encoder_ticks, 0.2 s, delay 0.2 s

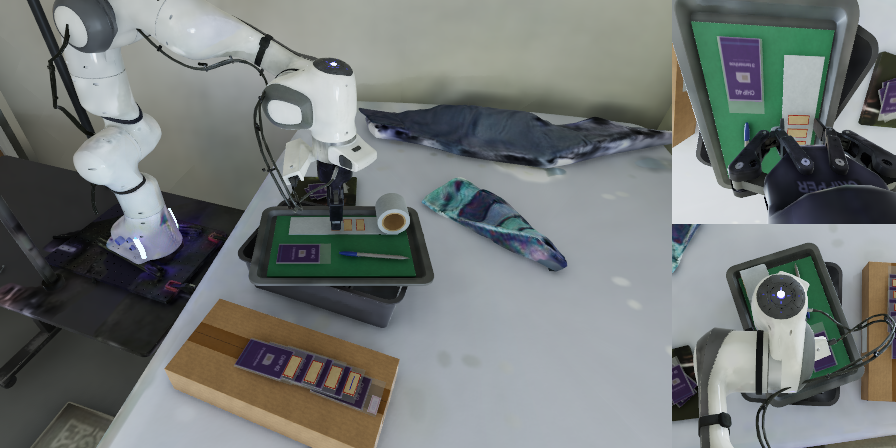R joints 6 5 -7 -115 1 121 -23, 578 -3 150, 0 1 -100, -35 94 1, 53. Camera 805 -671 714, -25 73 -64, 95 32 0
2119,2104,1969,743,2064,3424,1782,53

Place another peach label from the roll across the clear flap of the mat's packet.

2123,2107,1968,743,2056,3424,1806,52
